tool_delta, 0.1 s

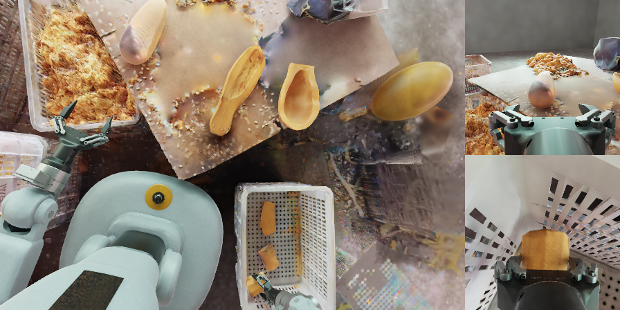R 248 1040 -520, -30 95 -12, -39 -1 92, 80. L -293 717 160, 38 25 89, 92 -1 -38, 102. Camera 1162, 14 99 4, 99 -14 0

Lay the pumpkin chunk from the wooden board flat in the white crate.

R490495533501500500459 L500500500
